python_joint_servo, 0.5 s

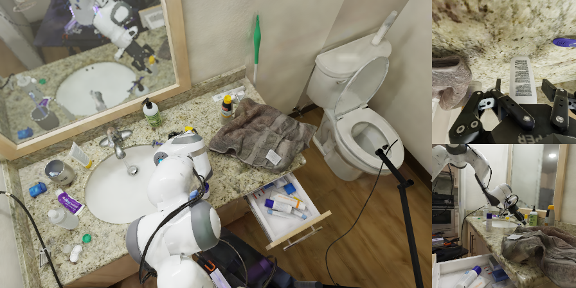R joints -18 33 -31 -110 -87 174 116, 504 515 51, 66 25 -71, -34 94 0, 74. Camera 79 71 1151, 37 26 -89, 58 -81 0
arm.servo_j([-0.314, 0.584, -0.535, -1.919, -1.515, 3.044, 2.019])
arm.gripper.move(0.074)

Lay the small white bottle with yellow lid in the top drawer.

arm.servo_j([-0.312, 0.580, -0.533, -1.926, -1.507, 3.036, 2.007])
arm.gripper.move(0.035)
